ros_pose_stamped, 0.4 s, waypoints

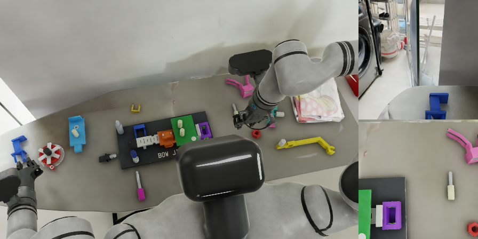R 281 -168 132, 17 1 -98, 3 -100 0, 29. L 309 445 72, 83 23 -51, 27 -96 0, 19. Camera -61 85 870, 47 -9 -88, -20 -98 0
right_pose: {position: {x: 0.2813, y: -0.1678, z: 0.1325}, orientation: {x: -0.996, y: -0.013, z: -0.087, w: 0.003}}
right_gripper: {position: 0.0289}
left_pose: {position: {x: 0.3093, y: 0.4447, z: 0.0716}, orientation: {x: -0.861, y: -0.119, z: -0.490, w: 0.068}}
left_gripper: {position: 0.0190}

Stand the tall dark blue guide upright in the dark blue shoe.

right_pose: {position: {x: 0.2814, y: -0.1678, z: 0.1326}, orientation: {x: -0.996, y: -0.013, z: -0.087, w: 0.003}}
right_gripper: {position: 0.0283}
left_pose: {position: {x: 0.3575, y: 0.4830, z: 0.0249}, orientation: {x: -0.860, y: -0.120, z: -0.491, w: 0.067}}
left_gripper: {position: 0.0502}
